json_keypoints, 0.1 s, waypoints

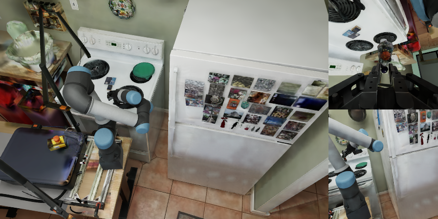R 43 274 310, -60 60 -53, -74 -67 10, 15. Camera 326 -713 1481, 4 58 -81, 100 -6 0
{"arm": {"points": [115.3, 202.7, 373.1, 55.8, 286.1, 308.0, 29.6, 262.6, 311.4]}}

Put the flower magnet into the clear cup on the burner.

{"arm": {"points": [49.0, 208.7, 366.4, -25.3, 274.8, 298.6, -38.5, 259.3, 300.9]}}
